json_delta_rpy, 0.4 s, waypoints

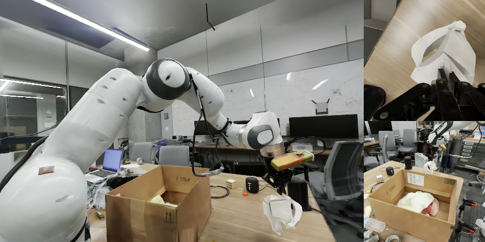R 655 -354 235, 21 -13 -97, -65 72 -24, 7. Camera -91 -386 538, 82 57 3, 57 -82 -6

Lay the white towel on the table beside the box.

{"arm": {"position": {"x": 16.4, "y": -3.5, "z": -45.8}, "rotation": {"roll": 1.0, "pitch": -0.6, "yaw": -0.1}, "grip": 0.00}}
